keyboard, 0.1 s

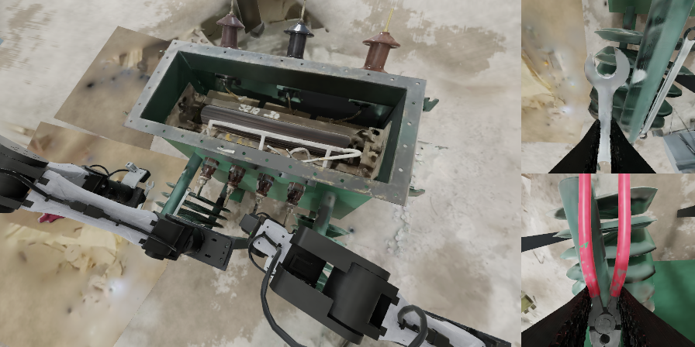R -17 778 -19, 26 95 -19, -81 32 49, 31. L -552 752 158, -3 100 1, 95 4 -32, 12. Camera 1461, -16 94 29, 99 16 0

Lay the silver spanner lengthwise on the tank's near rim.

R> f1 x24 L> f1 x12
